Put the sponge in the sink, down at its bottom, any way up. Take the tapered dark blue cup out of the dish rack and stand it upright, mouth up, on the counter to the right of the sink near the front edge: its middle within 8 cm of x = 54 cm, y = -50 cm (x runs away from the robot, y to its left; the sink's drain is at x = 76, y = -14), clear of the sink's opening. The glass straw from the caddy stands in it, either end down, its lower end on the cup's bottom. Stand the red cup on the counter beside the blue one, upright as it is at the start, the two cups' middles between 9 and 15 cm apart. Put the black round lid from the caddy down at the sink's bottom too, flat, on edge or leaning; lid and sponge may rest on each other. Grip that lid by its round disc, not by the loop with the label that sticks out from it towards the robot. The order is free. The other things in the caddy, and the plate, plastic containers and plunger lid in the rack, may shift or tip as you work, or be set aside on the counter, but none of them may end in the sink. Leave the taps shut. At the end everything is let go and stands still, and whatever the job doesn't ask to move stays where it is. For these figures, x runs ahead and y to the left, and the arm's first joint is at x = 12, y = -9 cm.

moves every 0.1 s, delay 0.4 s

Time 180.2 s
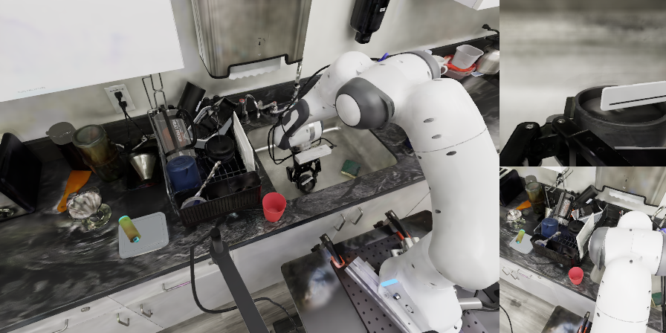C551 R560731409521586453407503464078e572581368

hold
hold
hold
hold
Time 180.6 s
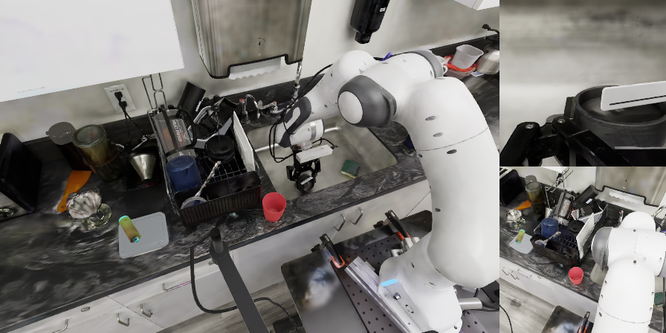C551 R560732409518586453407500464078e573581368

hold
hold
hold
R501499500501500499514
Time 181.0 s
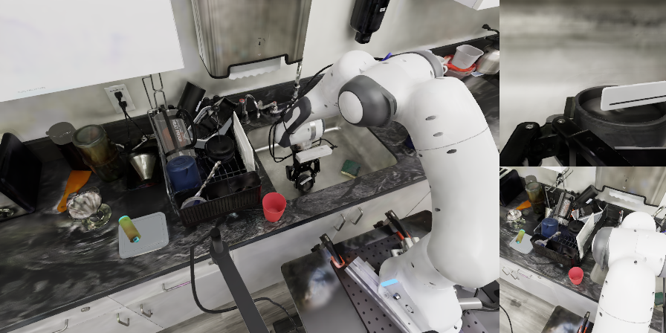C551 R559732409517586452407499464078e573582369

R501499500501500499510
R501499500501500499510
R502499500500500499505
R502499500
R502499500
hold
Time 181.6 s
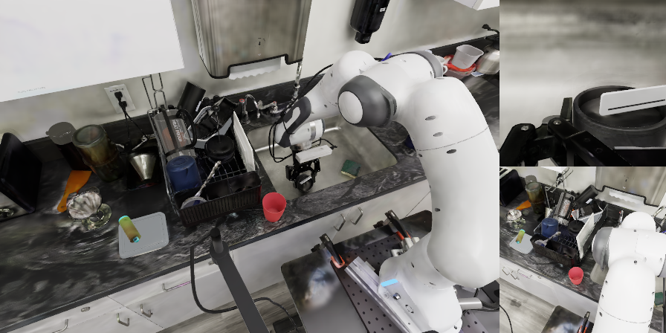C551 R559732409517586453407499464088e573582369

hold
hold
hold
hold
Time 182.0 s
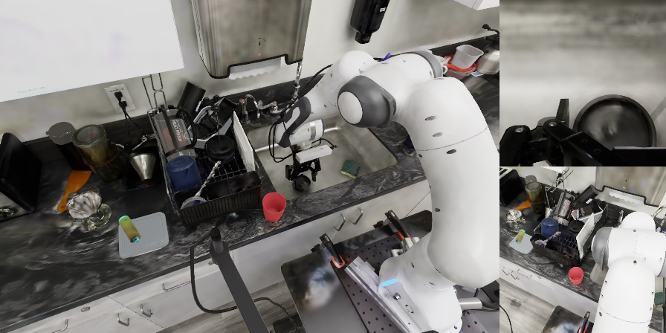C551 R559732410518586453407500464088e573581368

R498476503
R496453508501499500500
R493431507503497502500
R491415503505495503500
R493410489508491505500
R499433483506492504500
R502435473508490505500
R502437468510487506500
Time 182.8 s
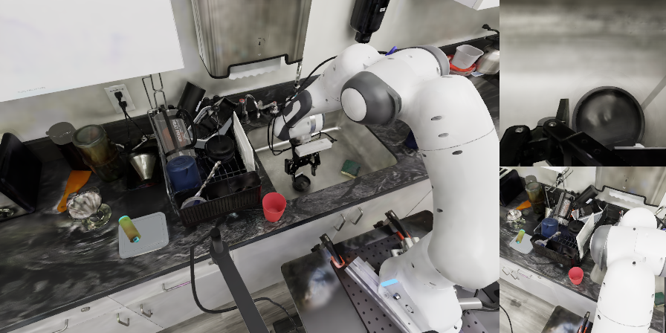C551 R556720414516588456407499463088e574574364

R500433464514484508500
R492431456515483509500
R487431448516483510500
R484445446514485509500
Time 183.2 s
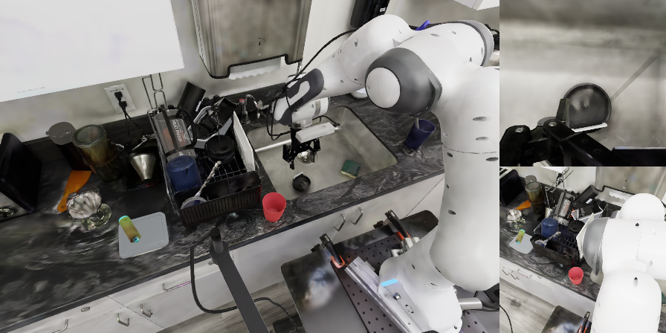C551 R552700411515592463410498457088e579558352

R484458447512487507500
R484470451510490506500
R491482464508493504500
R489487467508494503500
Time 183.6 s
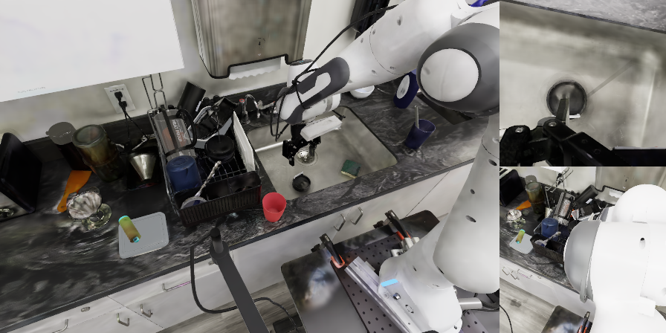C551 R546681400511597477417496445088e588544336

R486490467508494502500
R481490464508494503500
R485492470507495502500
R484491469507495502500
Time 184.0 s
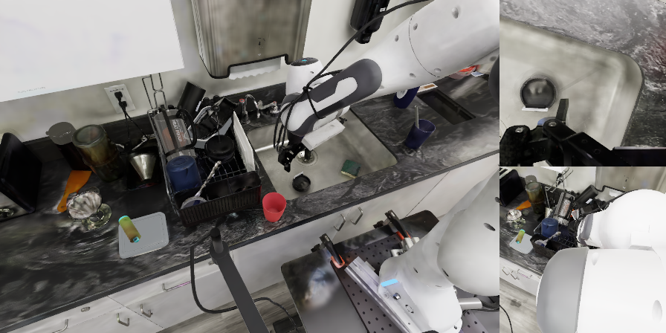C551 R540674388507599484421496438088e595537324

R484490468507495503500
R481490466508494503500
R485491471507495502500
R487492474507495502500
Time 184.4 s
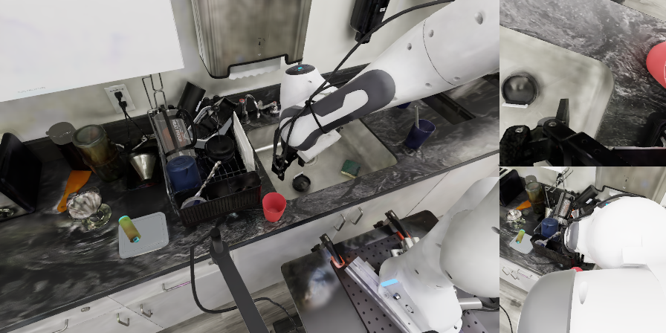C551 R533672379505599489424497435088e598536318

R490493479506496502500
R492494482506496502500
R494495484505497502500
R495496487505497501500
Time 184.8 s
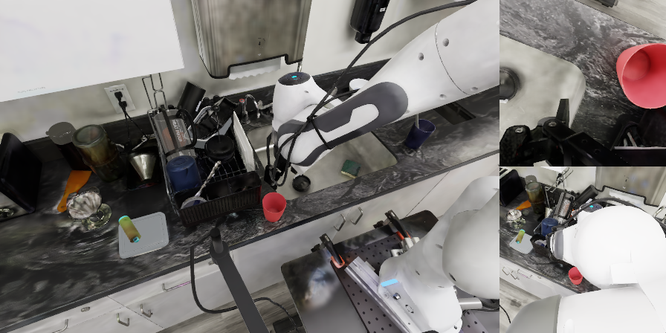C551 R526669369503600493427497432088e600535314

R497496490505497501500
R498497491505498501500
R498497492505498501500
R499497493505498501500
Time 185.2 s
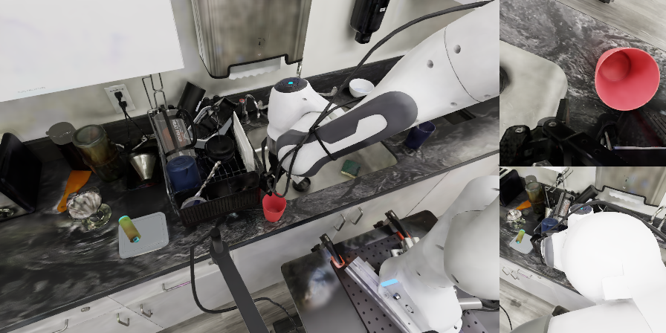C551 R523668364502600495428498430088e601534312

R499497493504497501500
R500497495504497501500
R502498497504498501500
R503499498504498501500
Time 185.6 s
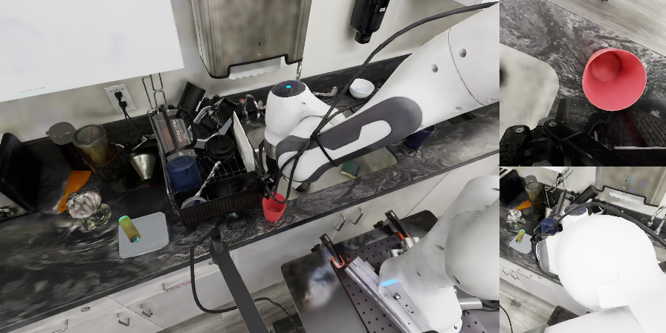C551 R520667361501600496429498430088e602534310

R504499499504499501500
R504499500503499500500
R504499500503498500500
R503499500503498500500
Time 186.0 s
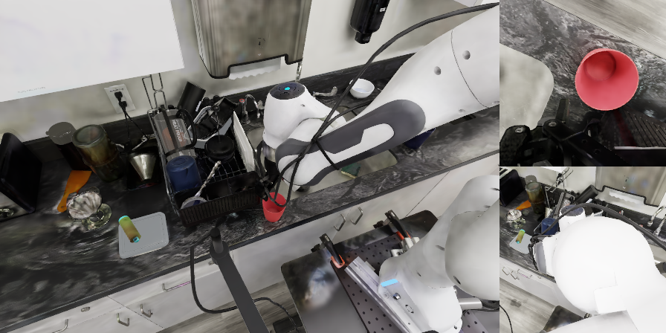C551 R520667360501600497429498429088e602534310

R503499500
R502499501
R502500502
R501500502
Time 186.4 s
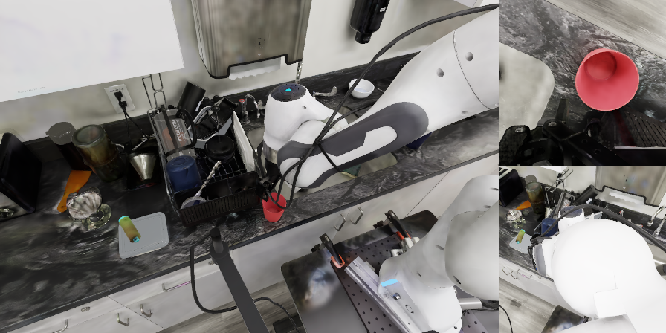C551 R520667360501600499430500428088e603534309

R500501502
hold
hold
hold
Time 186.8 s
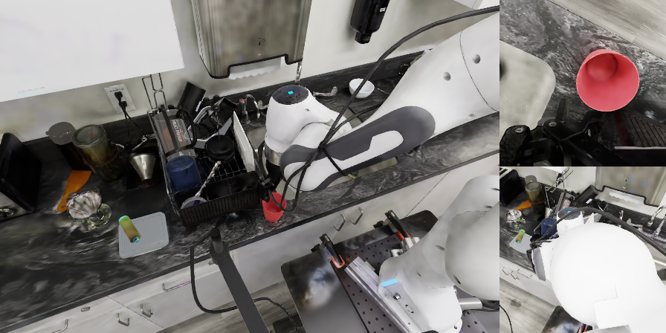C551 R521667360500600500431500428088e604534308

R499516501
R499531501
R499543501
R500541500
R499538500
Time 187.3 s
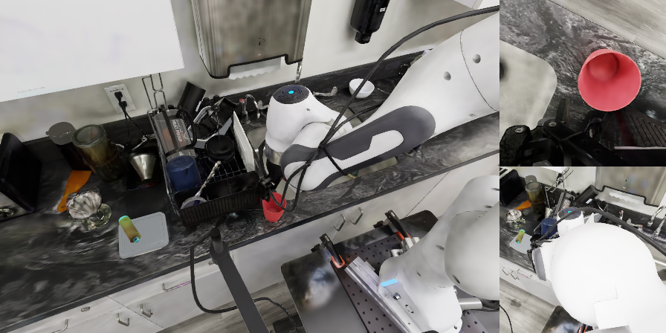C551 R521667360500600501431500428088e603534309

R498532501
R497528501
R498525501
R498521501
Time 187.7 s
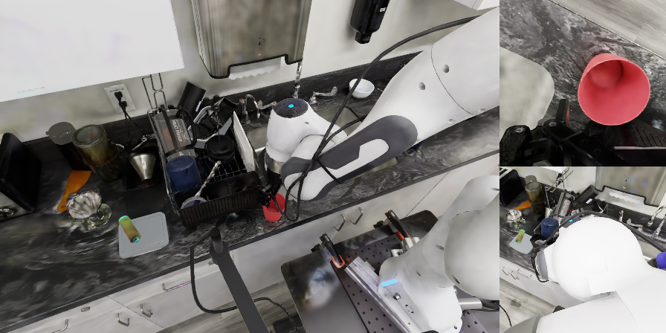C551 R521677360500600501431500428088e598535313

R498518502
R498516502
R498514502
R498514502
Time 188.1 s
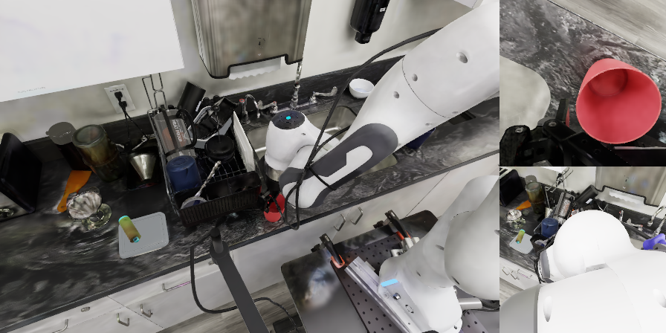C551 R521684360500600500431500428088e593537317

R498514502
R498511502
R498508502
R498506502
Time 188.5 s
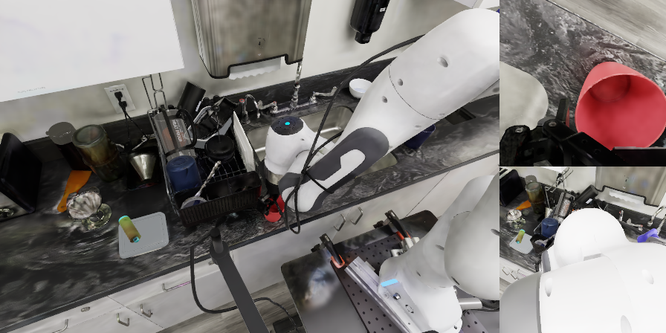C551 R521687359500600500431500427088e590538319

R498504503
R498503503
R498502503
R498501502
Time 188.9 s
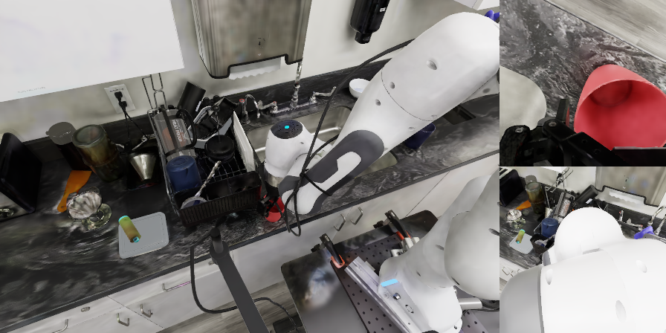C551 R521689359500600500431500428088e588538320

R498501502
hold
hold
hold
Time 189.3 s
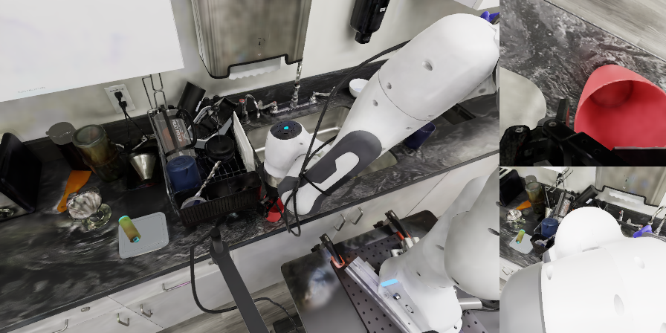C551 R521690360500600500431500428088e587539320

hold
hold
hold
hold
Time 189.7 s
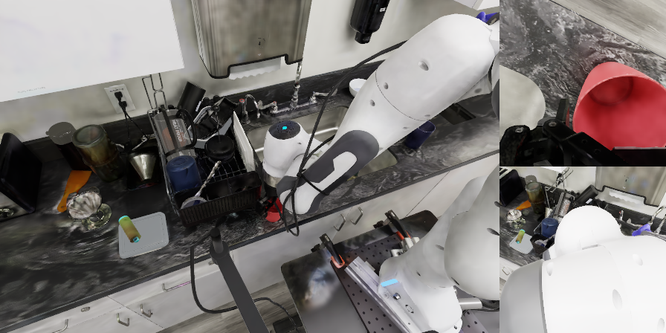C551 R520690360500600500431500428088e587539321

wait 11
R501499499500500500460
R501499499500500500460
R501499499500500500460
R501499499500500500460
R501499499500500500460
R501499499500500500460
hold
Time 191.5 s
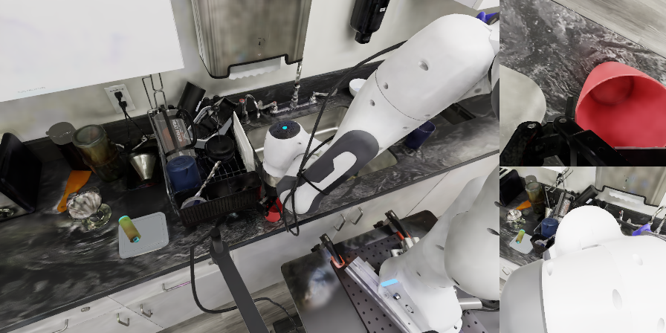C551 R520690360500600500431500428076e587539321

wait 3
R509477502
R516455505
R529454510
R539462514500501501490
R548476516
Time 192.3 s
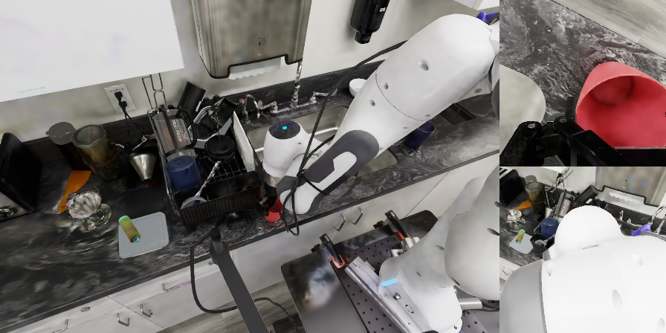C551 R520690360501600500431501428076e589538319

R541489512
R539495514499503501490
R538498516499505501490
R541498520499507501490
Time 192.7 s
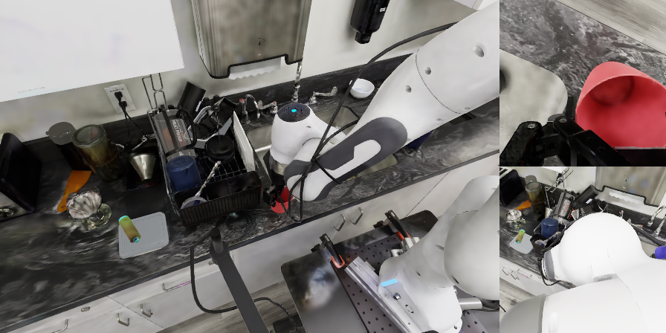C551 R529678364501600501429502429076e599535314

R535498518499505501490
R536498521500507501490
R537498522500508501490
R541498525500510501490
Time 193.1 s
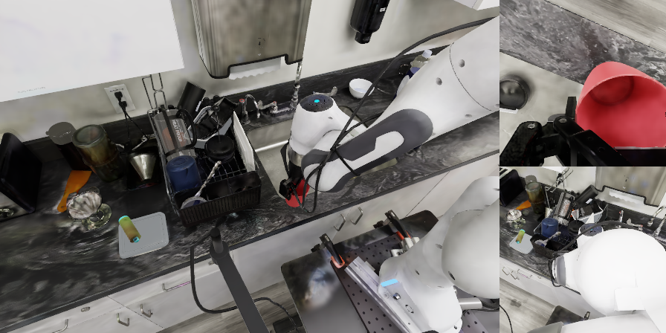C551 R540677368501600500426501433076e606534311

R535498522500508501490
R537498522501508500490
R538498523501508500490
R543498524501509500490
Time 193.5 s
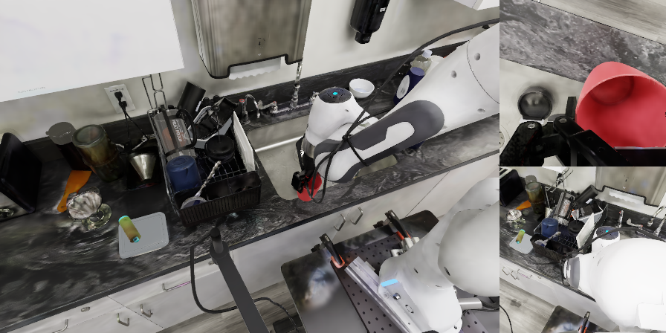C551 R552677375500600499418500442076e610534310

R536499521500507500490
R538499520500506500490
R540499520500505500490
R545499521501505500490
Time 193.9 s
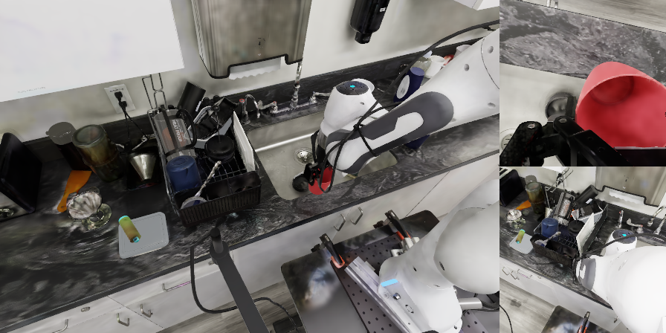C551 R561677380500600500414500449076e612534309

R538499518501503500490
R539499517501502500490
R541499517501502500490
R546500519500502500490
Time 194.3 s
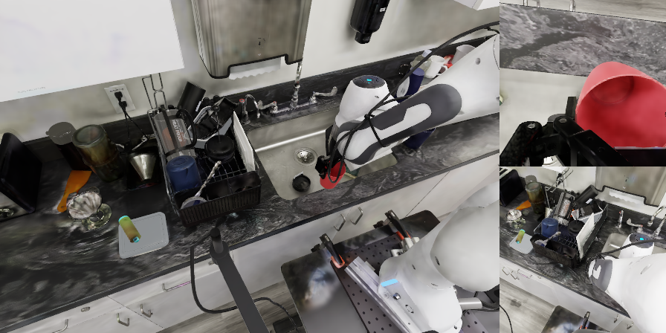C551 R572677386500600499410500457076e614534309

R539500516
R541499517500501499490
R542499518501501499490
R547499520
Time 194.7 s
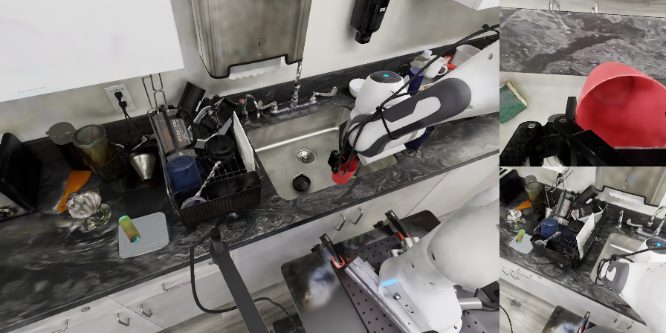C551 R585677391500600499408499461076e616534309

R540499519
R542499520501500499490
R544499521
R549500523
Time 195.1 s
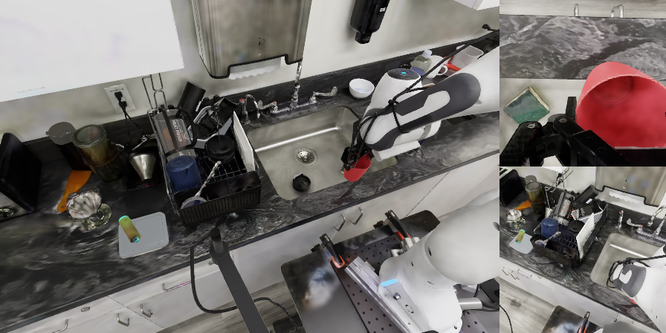C551 R594677393500600499407499463076e618534309

R543501521
R545502521499499498490
R547503521
R551504522
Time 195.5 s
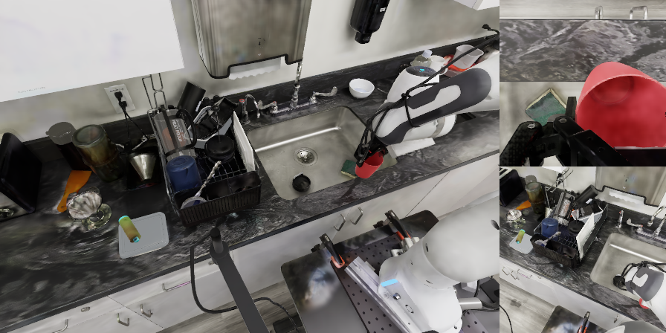C551 R607676397498600500406499465076e620534309

R544504520
R545504520
R546504520
R550504521
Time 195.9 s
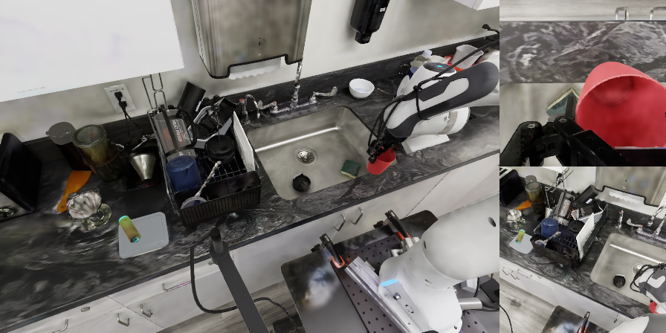C551 R617676400499600500406499465076e620534311

R543503519
R545504520
R546504520
R551504522
